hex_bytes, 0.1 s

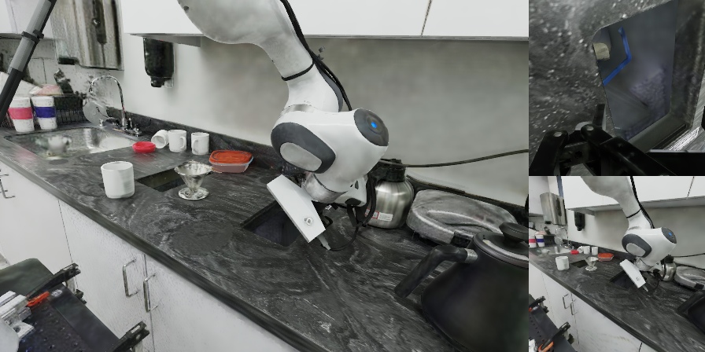R 101 336 584, -21 81 55, -62 -55 57, 88. Camera 369, 3 36 93, 100 -8 0

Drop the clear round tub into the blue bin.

7FC7FB7CC80080080000A
